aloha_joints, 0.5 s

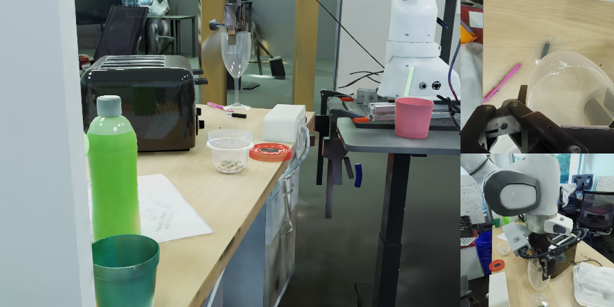R joints 2 -1 -7 -144 1 142 0, 453 -37 209, -3 1 -100, 12 99 1, 81. Camera 355 1415 344, 7 -95 -29, -100 -8 0
[0.030, -0.014, -0.114, -2.513, 0.013, 2.474, 0.000, 0.91]

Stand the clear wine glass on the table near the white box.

[-0.040, -0.286, -0.133, -2.798, -0.060, 2.516, 0.135, 0.46]
